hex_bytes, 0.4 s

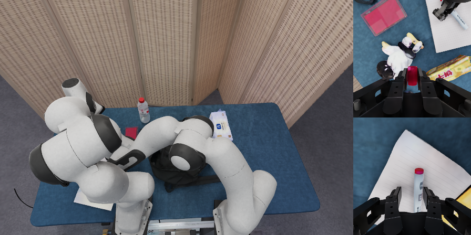R -351 1134 414, -21 97 -8, 33 -1 -94, 38. L -432 964 582, -1 100 0, -44 0 -90, 16. Camera 1160, 1 84 55, 100 -1 0

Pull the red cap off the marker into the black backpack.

7EB8067858008008008CD800800800800800800FF6
